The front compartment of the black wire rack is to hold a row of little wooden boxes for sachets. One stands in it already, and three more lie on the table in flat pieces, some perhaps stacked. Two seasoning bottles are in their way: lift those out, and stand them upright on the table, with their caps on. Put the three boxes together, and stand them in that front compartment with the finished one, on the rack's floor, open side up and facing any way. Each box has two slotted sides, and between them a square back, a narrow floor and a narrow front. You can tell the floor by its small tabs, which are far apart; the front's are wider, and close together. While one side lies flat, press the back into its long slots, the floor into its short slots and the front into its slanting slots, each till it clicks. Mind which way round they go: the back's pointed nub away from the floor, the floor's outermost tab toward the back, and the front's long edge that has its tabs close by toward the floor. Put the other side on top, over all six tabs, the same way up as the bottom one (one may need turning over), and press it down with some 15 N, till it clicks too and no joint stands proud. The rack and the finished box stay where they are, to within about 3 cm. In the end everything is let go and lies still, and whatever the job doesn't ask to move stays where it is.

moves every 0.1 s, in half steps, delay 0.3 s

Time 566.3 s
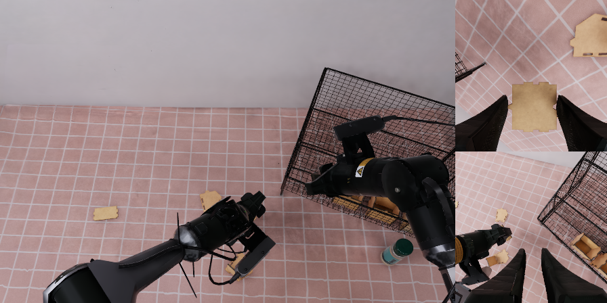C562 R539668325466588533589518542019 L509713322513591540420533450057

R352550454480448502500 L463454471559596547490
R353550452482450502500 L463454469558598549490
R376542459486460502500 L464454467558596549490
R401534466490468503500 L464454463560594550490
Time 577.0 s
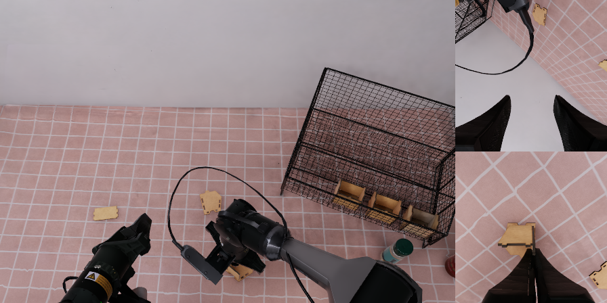C562 R506722303500600500423501564002 L460679308519555581434568469050

R601602418457498453499 L461556525460396431500
R601602416460498451499 L461554523464394433500
R601602416462498449499 L463552524468394436500
R599602415464500447499 L463552522471394440500
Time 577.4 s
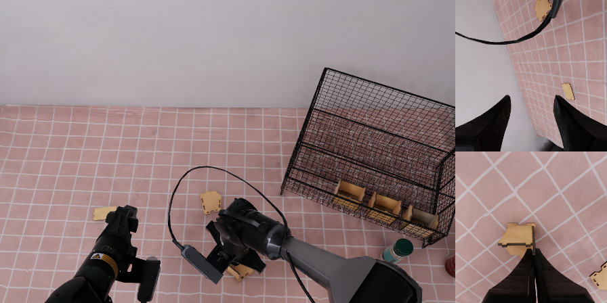C562 R506722303500600499423501564002 L455686312504567574479573435050

R601602418464500445499 L465548520475394443500
R580580435473500458499 L465548520476392445500
R560556453480500469499 L468550518478390445500
R533526476488500486499 L467550520480386447500
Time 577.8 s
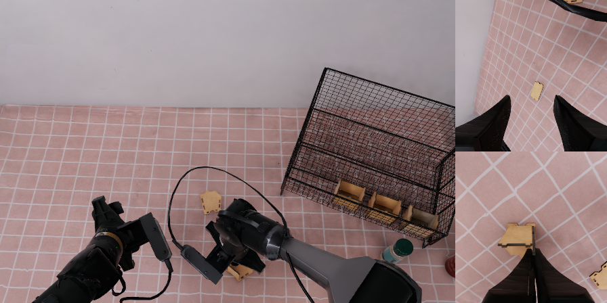C562 R506722303501600500424501565002 L448696317489581557549555432050

R506496497498500502499 L467552520482380447500
R502496500498502502499 L467550520484380452500
R496488503500502504499 L470550518485382456500
R498492500 L472548517487384458500
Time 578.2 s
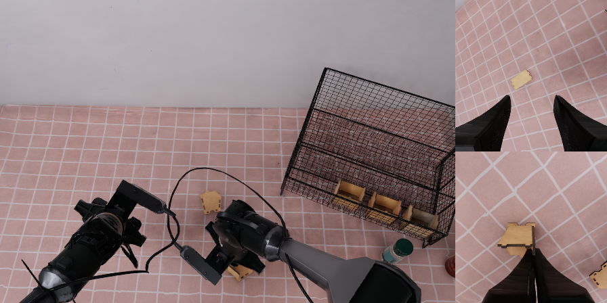C562 R506722303501600500424501564002 L443704320483590540592529473050

R500494500 L472548517489384460500
R500494500 L472548517488384462500
R500494500 L472546519488384464500
R500494500 L472548519488378466500
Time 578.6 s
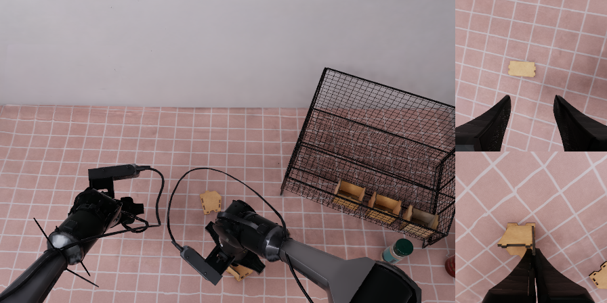C562 R506722303501600500423501564002 L439711323483595526596510526050

R500494500 L472550519488374466500
R500494500 L472550519487376470500
R500494500 L474548519487378470500
R500496498 L480538516487398476500
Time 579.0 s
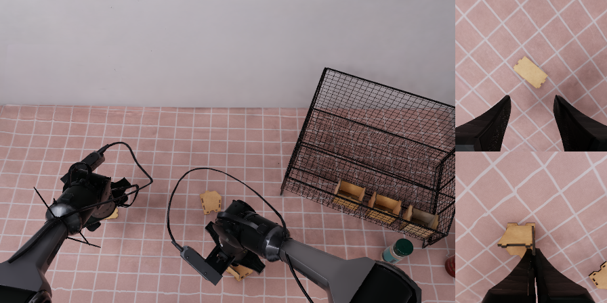C562 R506722303501600500423501564002 L433719328489599511555496584050

R500496500 L485530510488418480500
R500496502 L494518503492450487500
R500496502 L498510498495474493500
L500504496495488495500
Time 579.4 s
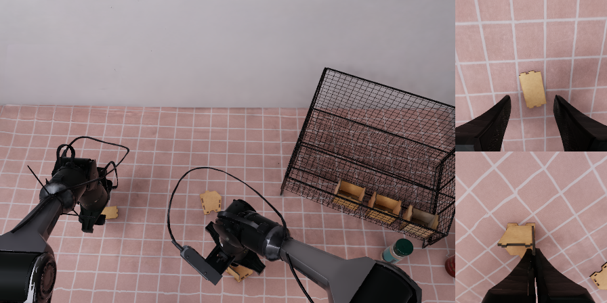C562 R506722303501600499424501565002 L429726332497600503499497600050

L502502496496494498500
L500502496496496498500
L500502496496496498500
L500502496496496498500
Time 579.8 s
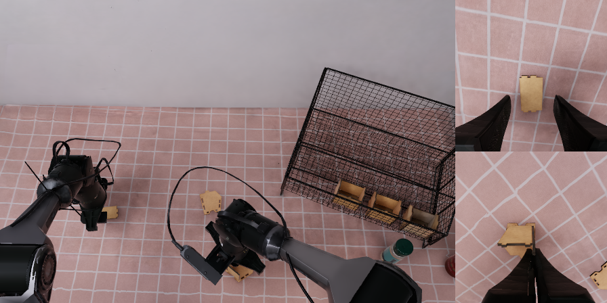C562 R506721303501600499424501565002 L429727332499600502490498599050

hold
hold
hold
hold
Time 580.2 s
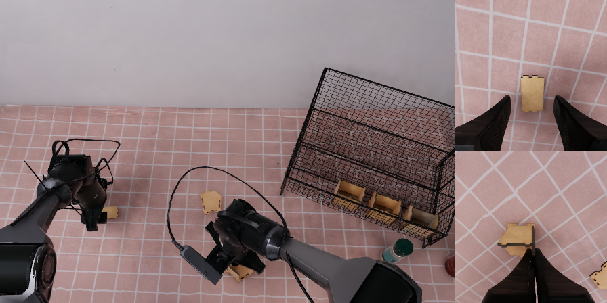C562 R506721303501600499424501565002 L429727331500600500488500599050

hold
R500504500 L500510502
R500508500 L500520504
R500508500 L499528506500500500491
R500510500 L499532508502502500491
R500510500500500500514 L499526508502502500495
R500510500500500500510 L500522504
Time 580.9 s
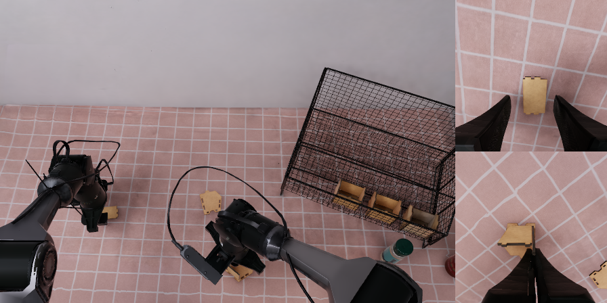C562 R506721303500600499424501565002 L429729331500600498488502599046

R500502500500500500506 L500514500
R502496500 L500510500
R502470498 L500506500
R500444498 L500506500
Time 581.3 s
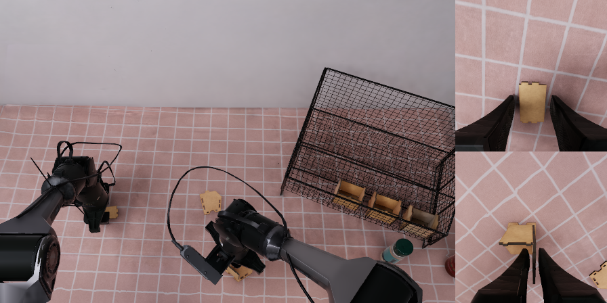C562 R506721303500600499424501565012 L429732332500600498487502599042

R502436498498500500500 L500504500
R502442496 L500504500
R504466497 L500504500
R502484496 L500504498
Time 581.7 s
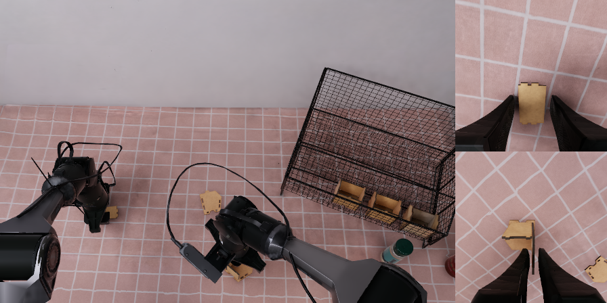C562 R506715303500600500424500565012 L429732332500600498487502599042

R500496496 L500504498
R500498498 L500504500
hold
hold
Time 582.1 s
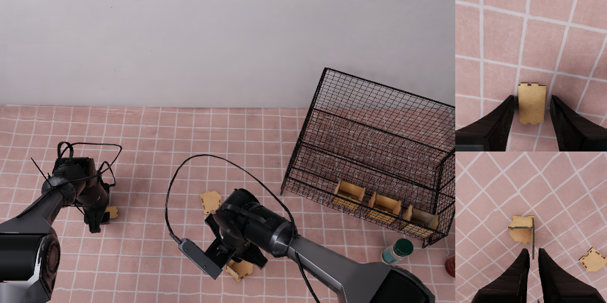C562 R506711303501600499424501565012 L429733332500600499488501599042

hold
hold
hold
hold
L500502500500500500479
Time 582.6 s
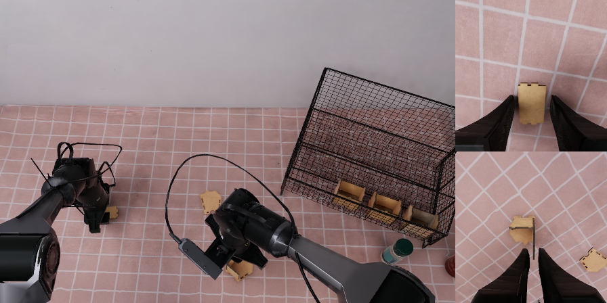C562 R506710303501600499424501565012 L429733332500600499488501599042

L500502500500500500479
L500502496498500500489
L501498494498500500491
L501498494498500500491
L501498494498500500491
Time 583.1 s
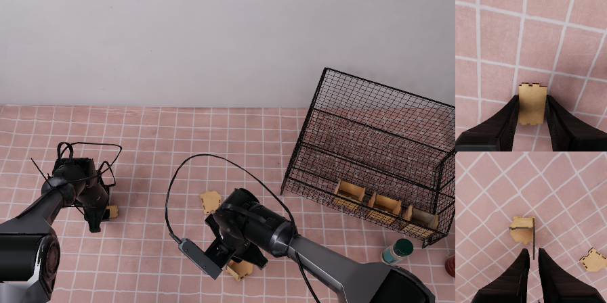C562 R506710303501600499424501565012 L428733332500600500488500599030

L501498494
L501498494
L501498494
L501498494
L501486494
L501474494
L500466496
L498458496
L498462502
L499468506
L499474510
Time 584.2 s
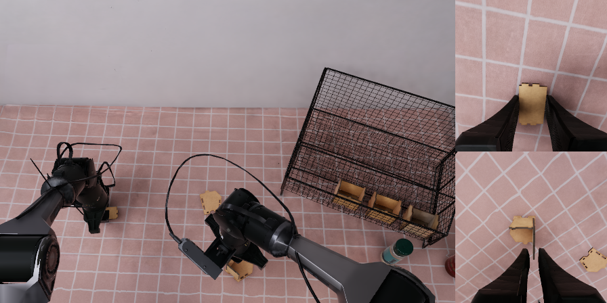C562 R506710303501600499424501565012 L429731331500600498488502599030

L499476512
L499476512
L499476512
L499480510
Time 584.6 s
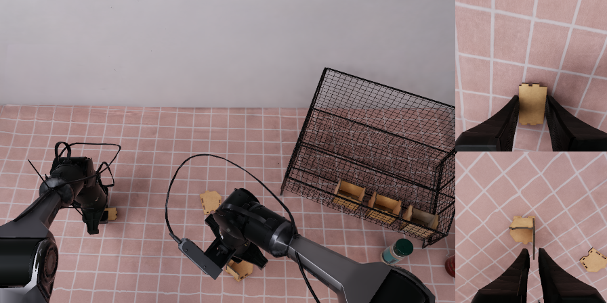C562 R506710303501600499424501565012 L429730330500600497488502599030

L499486506
L500494502
hold
hold
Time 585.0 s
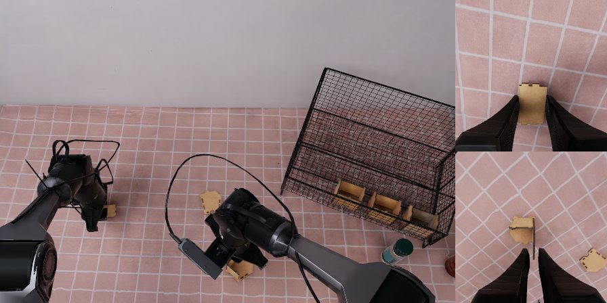C562 R506710303501600499424501565012 L429728331500600500488500599030

hold
R496482500513492510508 L521490492501504492490
R494464499524482519508 L544480483502508484490
R488438499544466534505 L584462468502516470490
R482422500561456546500 L617452452503524458490
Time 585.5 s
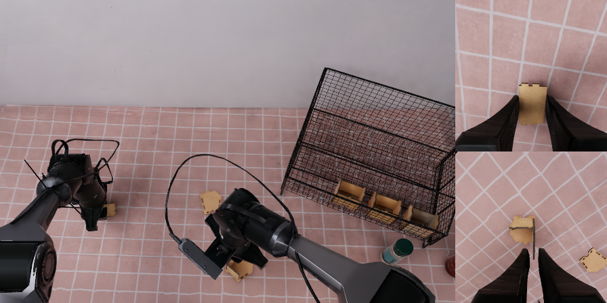C562 R506710303500600499424501565013 L429727332500600500488500599030

R478410499571448549500 L638444444504530450490
R476404501577448550500 L644440441507532446490
R476414501567456542500 L648438439509534445490
R478428499558462535500 L653434438509536443490
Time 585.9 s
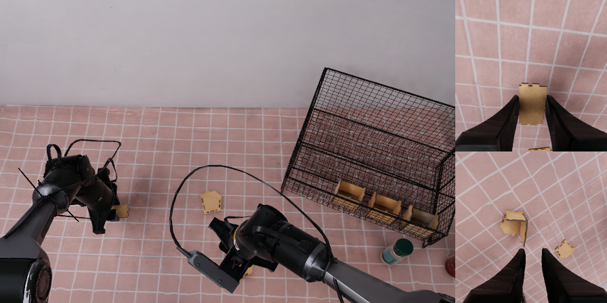C562 R506699302480596519417473549019 L441720328517599502496498600030

R484458498536476520500 L652434440511536441490
R488480499519488508500 L648436439511536443490
R492496499508494503500 L644436441511536443490
R494502499 L640436440511536443490
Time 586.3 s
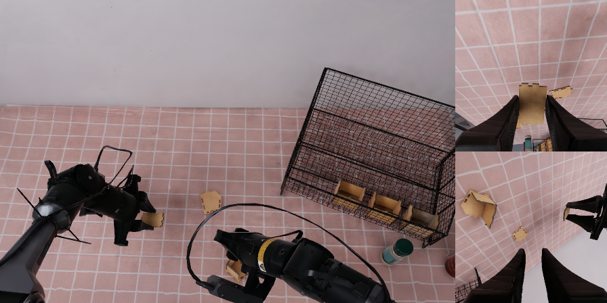C562 R503685302450576543420441511019 L467707318550587502514490598030

R494502499 L617446450510530453490
R494502497 L594456457507524461490
R496500500 L555476474503514476490
R496500498 L528490483499508488490
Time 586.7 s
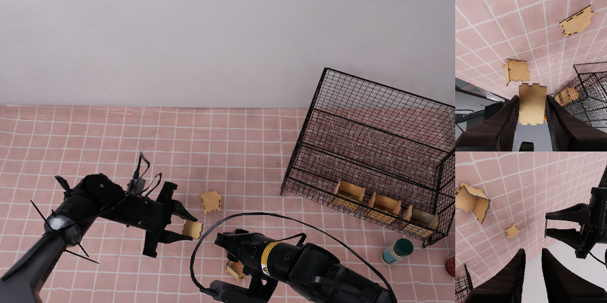C562 R503684302449574544420441508019 L487698311571570496526478594030

L511502489
L505506491
L505506493
L505506493
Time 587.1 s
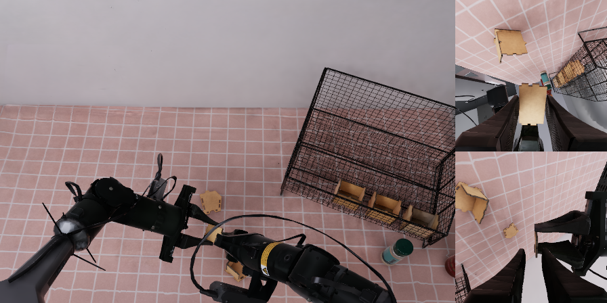C562 R502684302448574544420440507019 L495693308579560493530471591030

L505506493
L503506494
L500506498
L500504500
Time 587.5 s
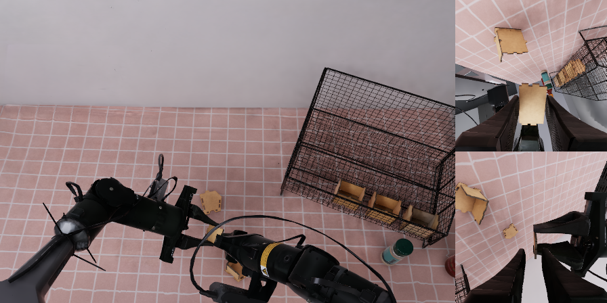C562 R502684302448574544420440507019 L496693307580560492531471591030

hold
hold
hold
R495508505
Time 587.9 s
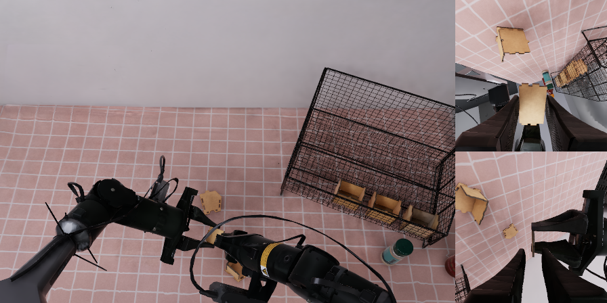C562 R502684302448574544421440507019 L496694307580560491531472591030

R491514511
R481526520
R477540527498502498500
R477540525
R481532522
R490518517
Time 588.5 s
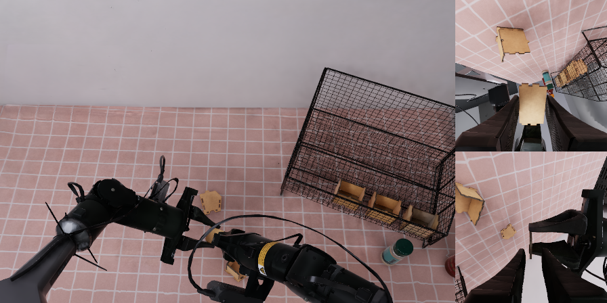C562 R500686303447573544421439507019 L496694307580560491531472591030

R494510513
R497506510
R499506510
R499506510
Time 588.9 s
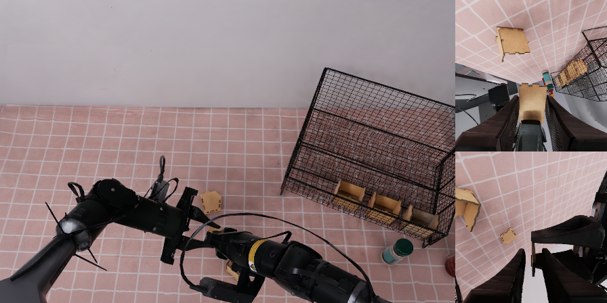C562 R497690305448574543421440507019 L496694307580560491531472591030

R499506510
R499504508500502500481
R499500506500500500481
R500498504500500500493
